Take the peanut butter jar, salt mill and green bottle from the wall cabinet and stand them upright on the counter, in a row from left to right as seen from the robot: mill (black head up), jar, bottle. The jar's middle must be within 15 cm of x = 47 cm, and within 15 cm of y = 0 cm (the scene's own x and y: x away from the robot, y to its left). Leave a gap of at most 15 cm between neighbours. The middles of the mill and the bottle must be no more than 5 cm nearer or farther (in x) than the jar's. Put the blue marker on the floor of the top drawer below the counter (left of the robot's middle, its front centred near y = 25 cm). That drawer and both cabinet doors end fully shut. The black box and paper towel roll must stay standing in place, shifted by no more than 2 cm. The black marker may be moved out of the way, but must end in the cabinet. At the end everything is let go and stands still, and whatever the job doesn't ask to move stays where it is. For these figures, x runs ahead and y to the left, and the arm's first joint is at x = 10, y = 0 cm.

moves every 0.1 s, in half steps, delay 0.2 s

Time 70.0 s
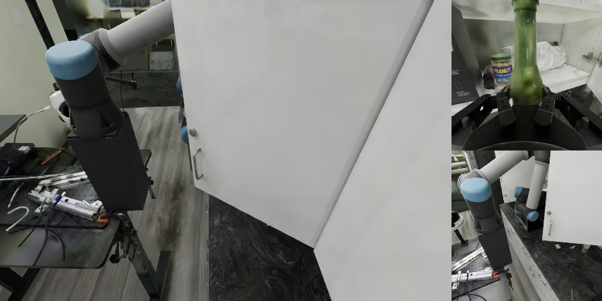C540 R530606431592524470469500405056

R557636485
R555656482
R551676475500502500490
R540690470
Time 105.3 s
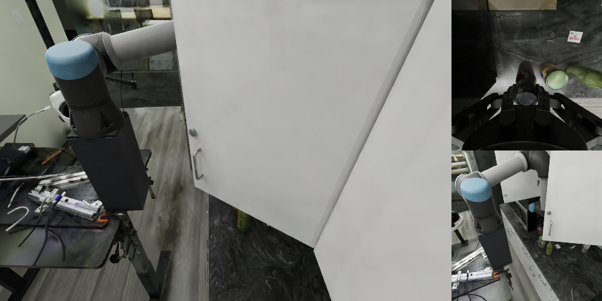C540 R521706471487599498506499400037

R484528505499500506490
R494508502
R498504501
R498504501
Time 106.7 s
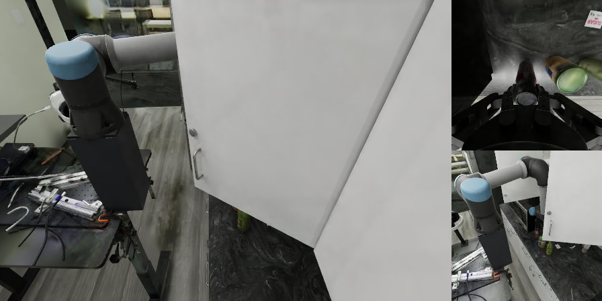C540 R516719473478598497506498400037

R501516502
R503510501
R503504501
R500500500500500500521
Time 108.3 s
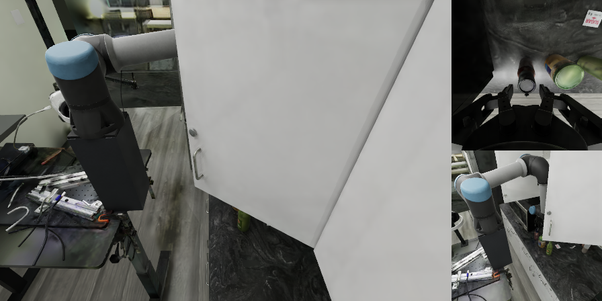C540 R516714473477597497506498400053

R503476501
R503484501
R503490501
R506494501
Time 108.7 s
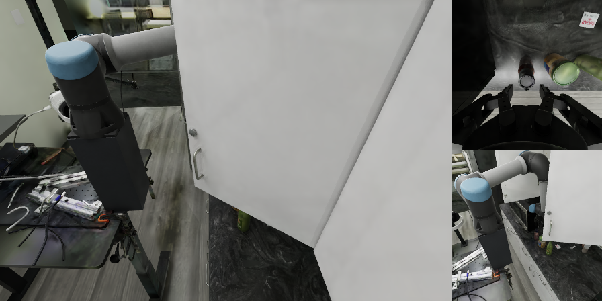C540 R516710473477597497506498400053

R506494501
R506494501
R504494502
R503496501
hold
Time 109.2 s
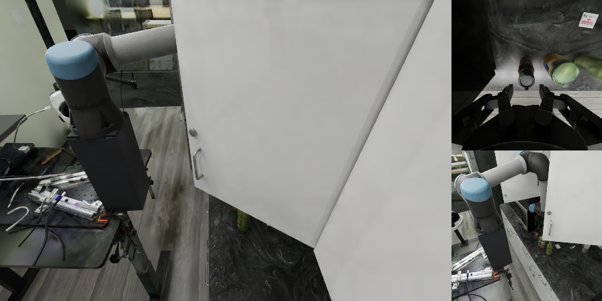C540 R516710473478597497506498400053

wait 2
R497490502497498499500
R483466506492492498500
R462428515482482495500
R438390518476472492500
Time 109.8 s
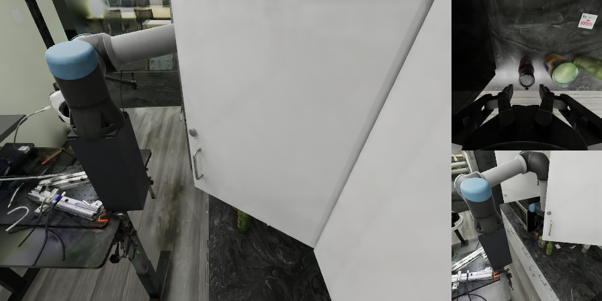C540 R516708473478597496507498400053

R419356518468464487500
R400330511463456483500
R384308504458452479500
R373294490458448474500
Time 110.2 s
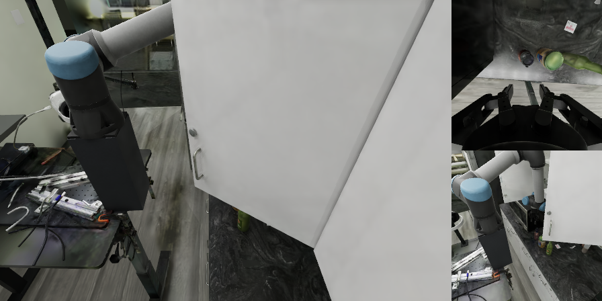C540 R504688476486596477524481405053

R367288477459448472500
R367290461462446470500
R373302448464450469500
R383318439468452468500
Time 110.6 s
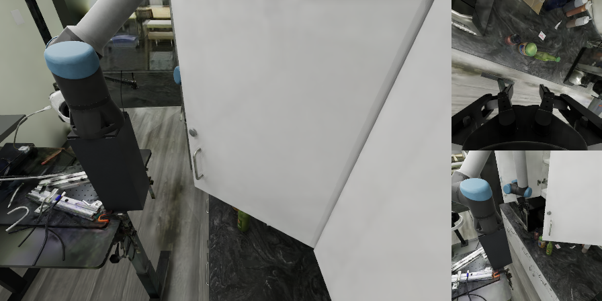C540 R481651473512587453546453425053

R398344436472458470500
R418372441478464476500
R441406452484474482500
R464442469490484488500
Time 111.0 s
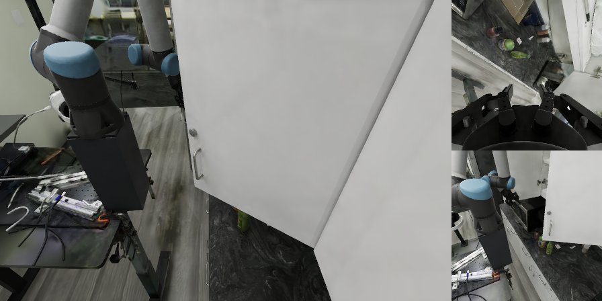C540 R461620462542572445553431451053

R484474486496492493500
R495494496
hold
hold
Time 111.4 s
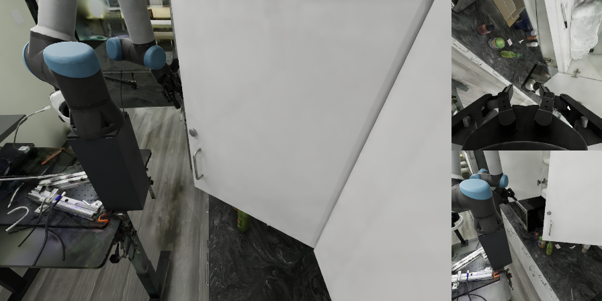C540 R454610457552565445552425460053

hold
R502498518500496500500
R505490568500486496500
R501476641499472491500
R481458710500458486500
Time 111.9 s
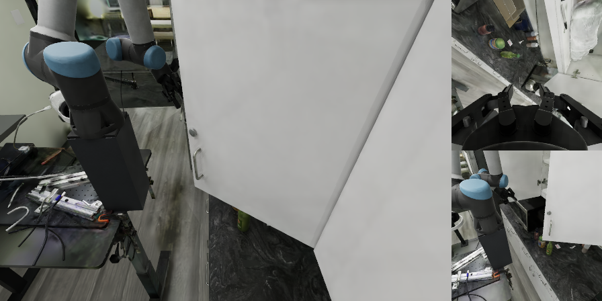C540 R454609459554565446553424461053

R446438756502448485500
R402420772504442483500
R365408762504444483500
R344406726505450485500
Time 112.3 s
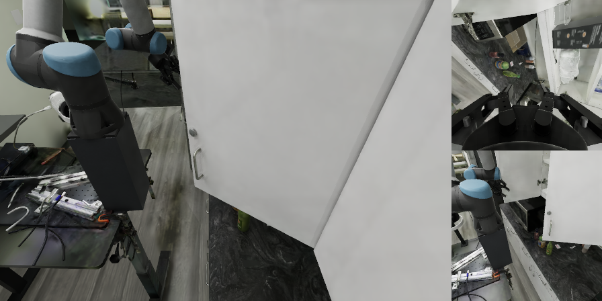C540 R449601496571560463555420475053

R352418671504460488500
R395444604502474492500
R449478546500488496500
R489498512
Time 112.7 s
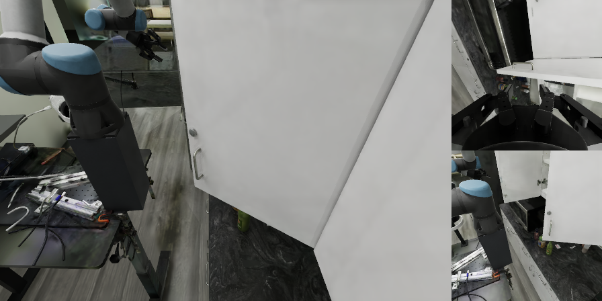C540 R424585534583554488553416488053

R501504502
R500504500
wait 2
R544480510498508501500
R644428518496528500500
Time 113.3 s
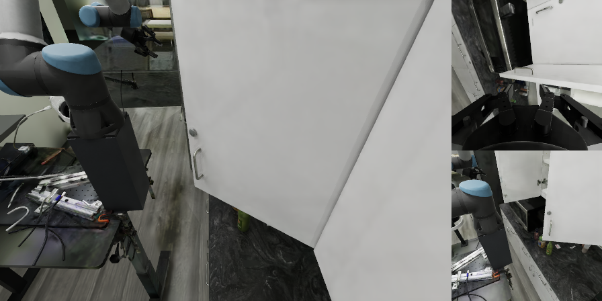C540 R420583537584553490552415490053

R737378512492546503500
R681404502496536500500
R627428488497524502500
R546470495500510500500
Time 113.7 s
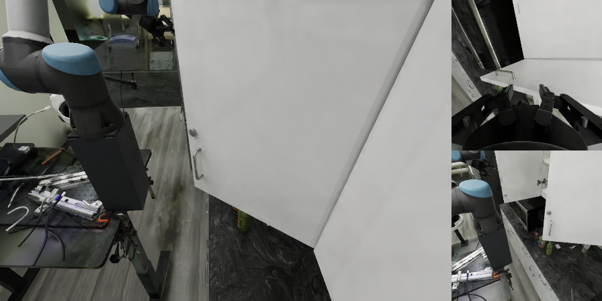C540 R446570539581553474551415484053

R537474495500508500500
R500496500
hold
hold
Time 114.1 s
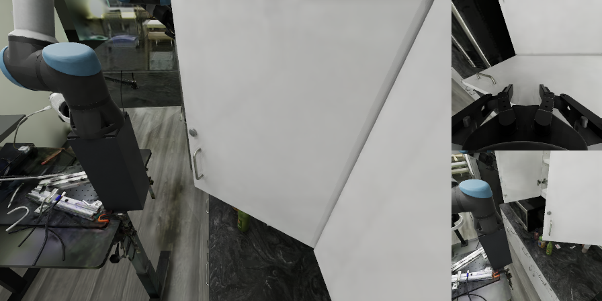C540 R456565538578553467549415481053

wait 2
R500498493500500500477
R499498484500500500477
R498498478500500500460
R500498477501500502474
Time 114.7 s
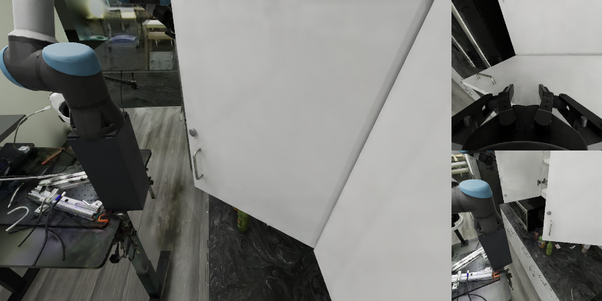C540 R456564538578553467549415481043

R503498475501500502471
R506498472503500501487
R510498470502500499492
R511500469
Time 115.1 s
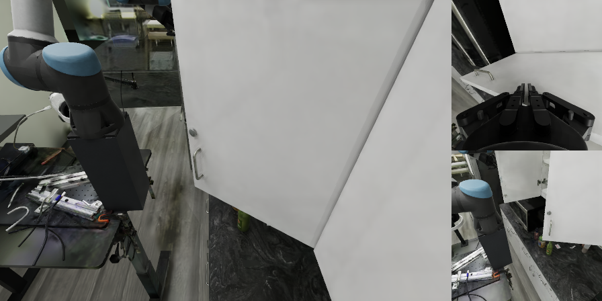C540 R456564533578553468550415481004

R513500468502498499500
R513500468
R513498468504498500499
R513498468
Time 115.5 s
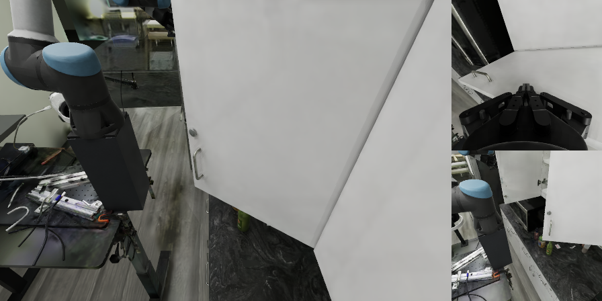C540 R458564528579553469550415480001

R512498466
R511498472
R511498472503500501499
R512498474
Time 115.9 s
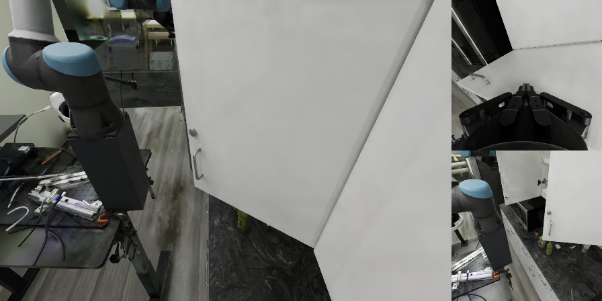C540 R460564523579554470550416479001

R513500468504500500499
R512500471
R514500470
R516498473503498501499
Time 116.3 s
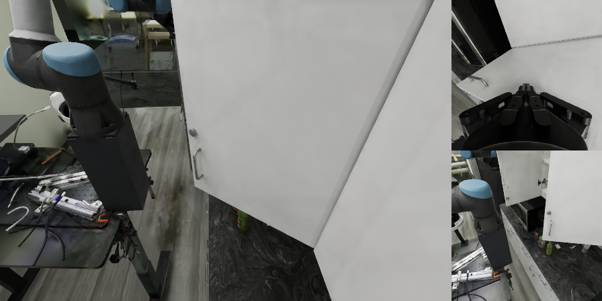C540 R462564518579554471550416478001

R517500470
R516500473
R518500472503500501499
R519500474
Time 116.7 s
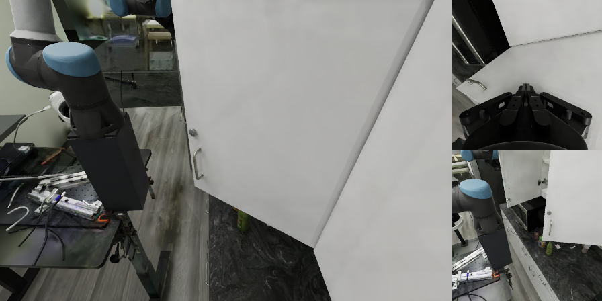C540 R465564513579555472550416477001

R520500471504500500499
R519500474
R520500471504498500499
R521500473
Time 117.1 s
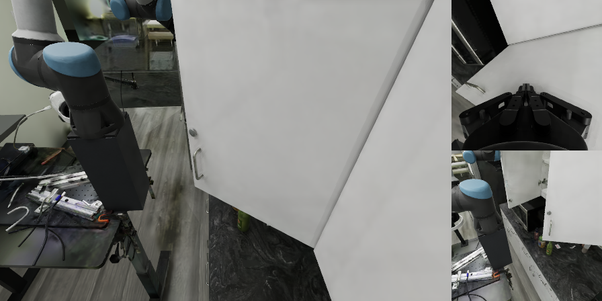C540 R468564508579555473550417475001

R517500475
R518500477503500501499
R518500477
R522500475
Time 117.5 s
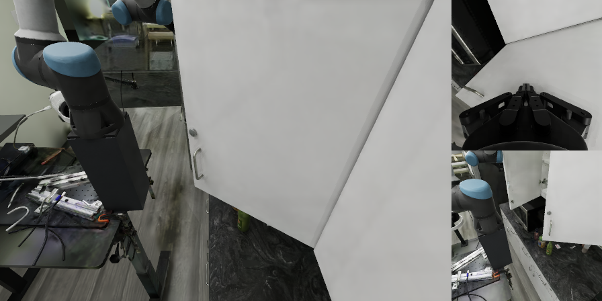C540 R472564504579556475550417475001

R521500477503500501499
R522500479
R524500478504498500499
R524500478
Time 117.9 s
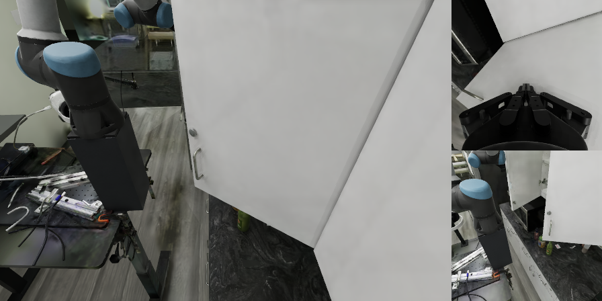C540 R476564500579556476550418473001

R526502477504498500499
R524502478
R522502479504500502499
R523502481
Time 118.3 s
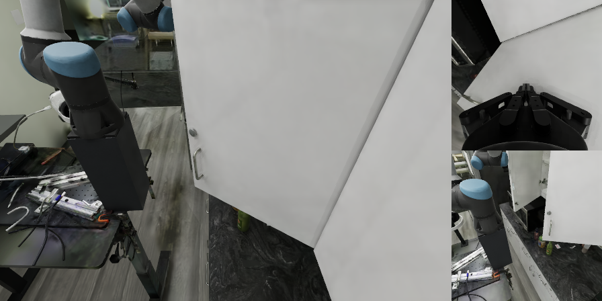C540 R480564496580556478550418472001

R524500482504500502499
R528500480
R527502479503500501499
R523502481
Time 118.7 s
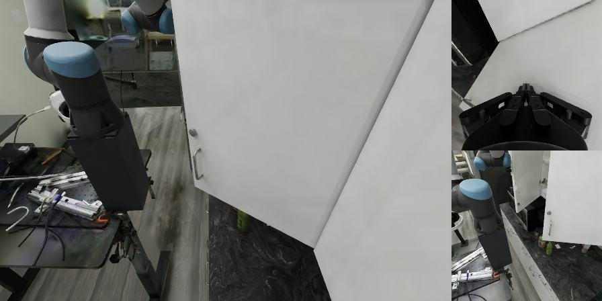C540 R484564492579557479551419470001

R524504482503500501499
R525504484
R529506482503500501499
R526506481503500501499
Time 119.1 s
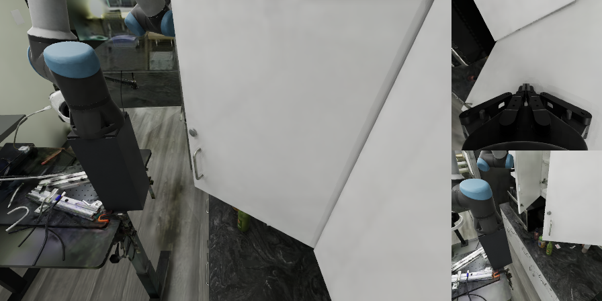C540 R489563489579558480551420469001

R528506480
R529504482502500503499
R529504482
R524504485504500502499
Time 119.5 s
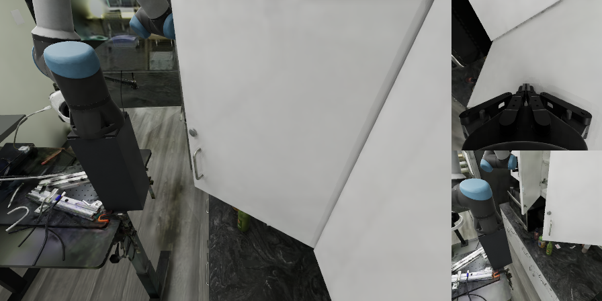C540 R494563486579558481551420467001

R524502485
R524504482501502502499
R525504480
R523504481501502502499
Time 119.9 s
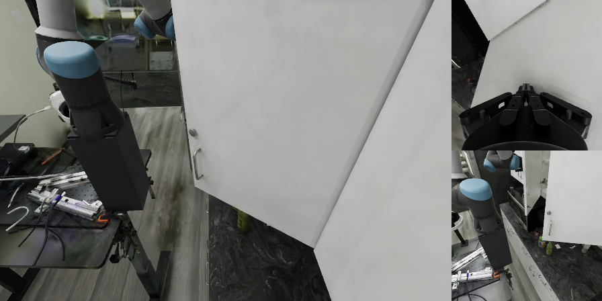C540 R498563483579559482551421466001

R523504481502502503499
R524504478502504503499
R525502475500506504499
R526500477499506503499
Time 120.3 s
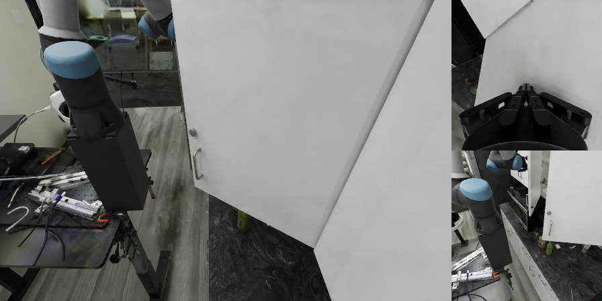C540 R503564480578560481552422464001

R527500479500506504499
R522500482
R523500481502504503499
R524498482
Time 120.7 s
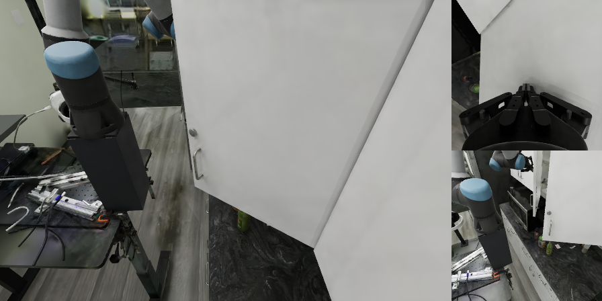C540 R507564475575562478552423462001

R528498480501506502499
R525498484
R527498483500506504499
R530500484500504504499
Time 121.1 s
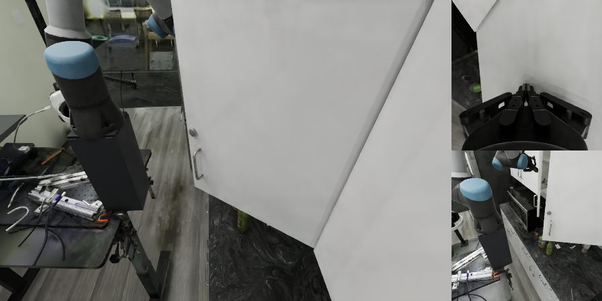C540 R511564472574563477552424461001

R532500483500506504499
R530500484
R526500486501504502499
R528502485502504503499
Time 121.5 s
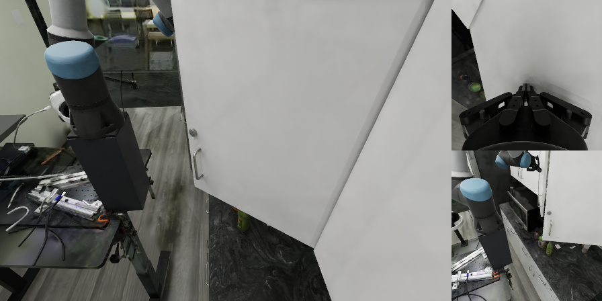C540 R515563469572565475553426459001

R529502486500506504499
R534502486500506504499
R532502487500506504499
R529502486502506503499
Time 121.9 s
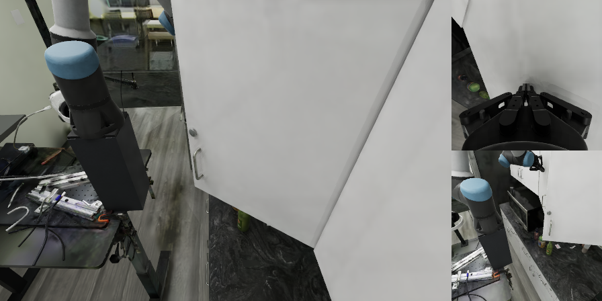C540 R521563466570566473553427457001

R529502489500506504499
R531504490
R534504490500504504499
R533504489502504503499
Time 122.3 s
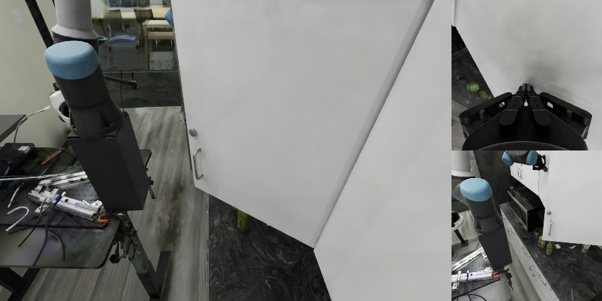C540 R526563464568568471553428455001

R530502491502506503499
R528502492
R525504494499504503499
R525504494499504503499
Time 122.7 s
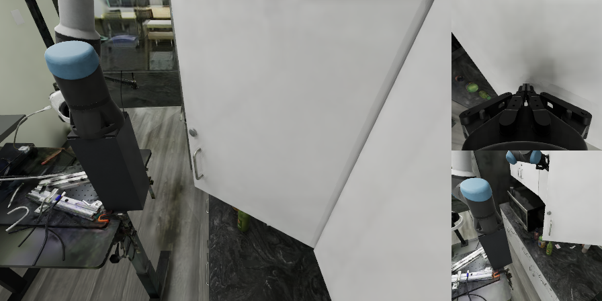C540 R531563462566569470553429453001

R521504496
R521504496501504502499
R518504495
R517504497502504503499
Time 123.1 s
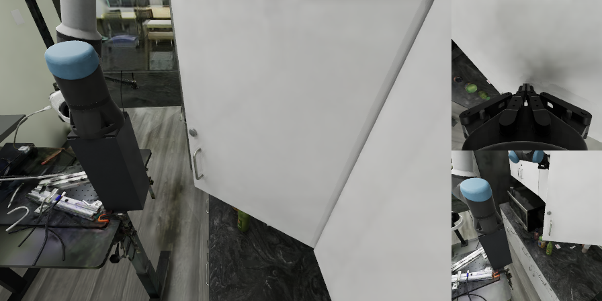C540 R534562461565570469552430452001

R515504498
R513504499
R511504498
R509504499
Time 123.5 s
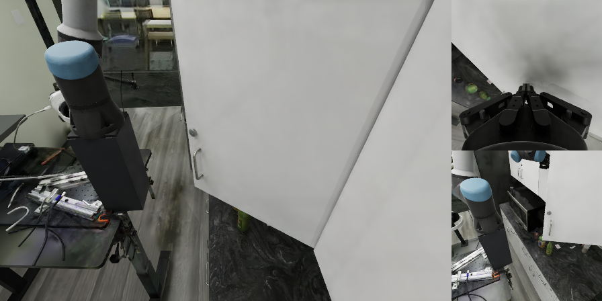C540 R537562461563571468552431450001

R509504499499502503499
R511504498
R511504498
R509504499
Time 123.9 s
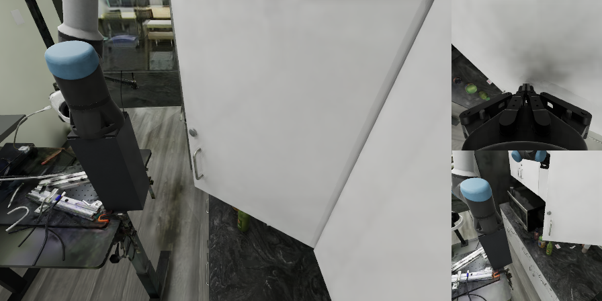C540 R539562460563571468552431450001

R509504499
R509504499501502502499
R509504499
R507504500
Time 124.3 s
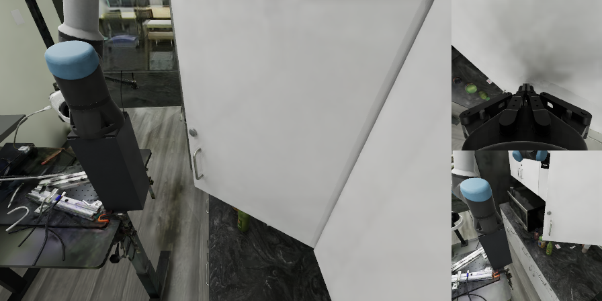C540 R540562460562571467552431449001

R507504500
R507504500
R509504499
R508504497
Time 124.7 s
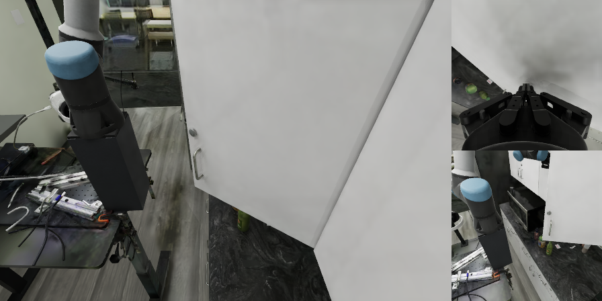C540 R541562460562572467552432449001

R508504497501502502499
R507504500
R506504501
R503504501
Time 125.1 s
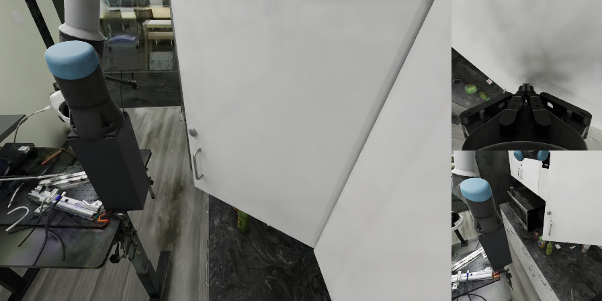C540 R542562460561572467552432449001

R503504501
R503504501
hold
hold
hold
